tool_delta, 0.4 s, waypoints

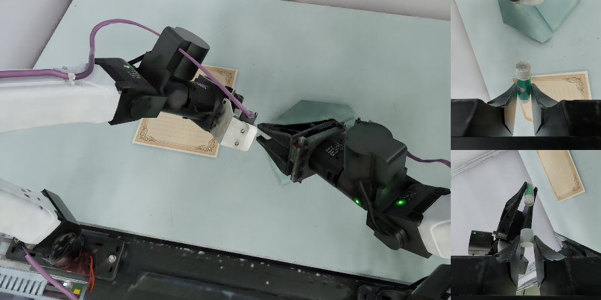R 70 522 334, -57 31 76, -6 91 -41, 18. L 4 564 425, 69 67 28, -39 67 -63, 19. Camera 689, 0 87 50, 100 0 0

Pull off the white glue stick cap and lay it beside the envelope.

R504508483496501500482 L507507504497503501481
